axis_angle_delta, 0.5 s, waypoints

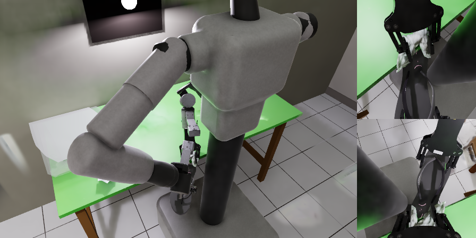R 69 103 19, -56 23 -79, 39 92 -1, 37. L -21 183 -18, 34 -28 -90, -64 -77 0, 58. Camera -504 473 837, 67 -36 -65, -47 -88 1

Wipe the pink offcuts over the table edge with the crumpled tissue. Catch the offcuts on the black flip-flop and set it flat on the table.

right position: 2.2 -0.6 1.3; rotation: -0.12 -0.87 0.48 2.9; gripper: 3.7
left position: 0.0 0.0 0.0; rotation: -0.21 -0.37 0.91 0.9; gripper: 1.7
